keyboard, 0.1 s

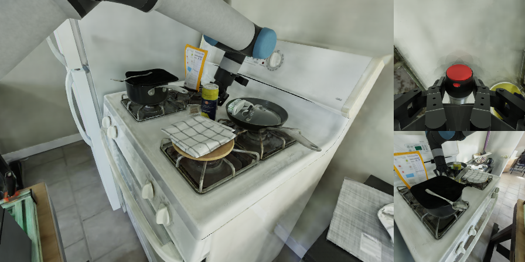R 69 344 711, -36 93 -12, 33 0 -94, 40. Camera 373, 2 55 84, 100 -4 0

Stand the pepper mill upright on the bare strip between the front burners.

> d1 r18 l1 x40
